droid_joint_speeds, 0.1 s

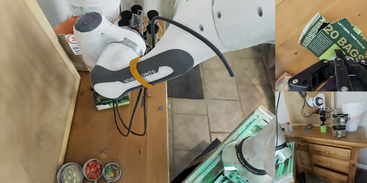R joints 13 12 13 -121 -5 131 17, 513 248 104, -1 -1 -100, -24 97 -1, 1. Camera 163 399 794, 35 -30 -89, -65 -76 0

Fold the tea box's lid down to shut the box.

[-0.09, -0.41, -0.03, -0.28, 0.13, -0.09, -0.16, 0.82]
